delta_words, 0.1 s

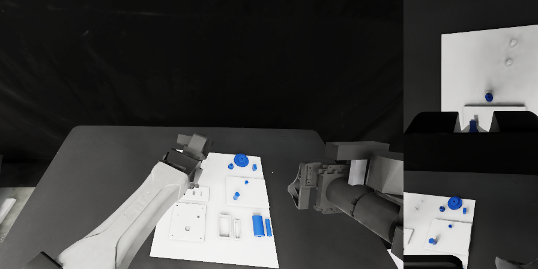R 275 399 159, -5 66 75, 100 0 6, 73. L -37 555 235, -8 88 46, 99 14 -10, 7. Camera 632, 3 77 63, 100 -4 0

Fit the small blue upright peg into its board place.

R right 0 tipaway 0 L down 23 near 7 tipnear 1 ccw 1 tipleft 1 close 7
